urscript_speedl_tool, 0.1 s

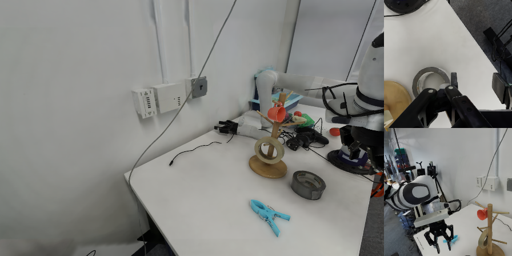R 453 302 336, 37 91 19, 13 15 -98, 48. Camera 513, -2 45 89, 100 5 0

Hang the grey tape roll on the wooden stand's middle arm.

speedl(in_tool([-0.069, -0.058, 0.114, 0.18, 0.08, -0.62]), a=5)
rq_move(115)
